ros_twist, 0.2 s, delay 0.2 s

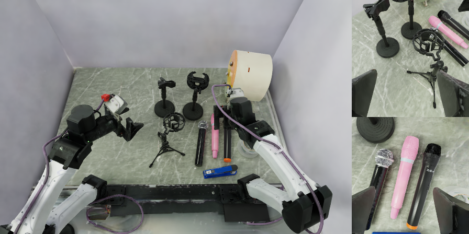R 273 -226 186, 75 9 -66, 13 -99 0, 85. L 214 142 307, 65 -72 -25, -74 -67 -1, 85. Camera -183 7 961, 52 -2 -86, -1 -100 2

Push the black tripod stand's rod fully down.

right_twist: {linear: {x: 0.000, y: 0.000, z: 0.000}, angular: {x: 0.00, y: 0.00, z: 0.00}}
right_gripper: {position: 0.086}
left_twist: {linear: {x: 0.002, y: -0.001, z: 0.000}, angular: {x: 0.00, y: 0.00, z: 0.00}}
left_gripper: {position: 0.086}
